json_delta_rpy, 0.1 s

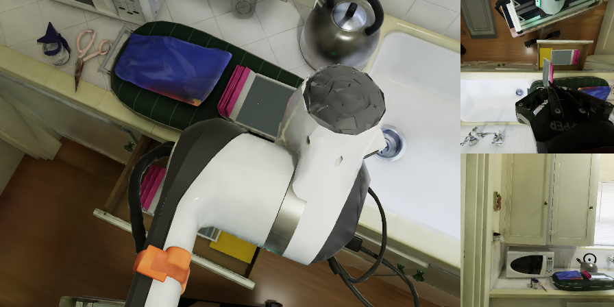R 330 -158 327, 1 0 -100, 30 95 1, 4. Camera 171 -82 997, 28 3 -96, 12 -99 0

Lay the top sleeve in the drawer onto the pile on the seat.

{"arm": {"position": {"x": 6.9, "y": -10.7, "z": -0.3}, "grip": 0.00}}
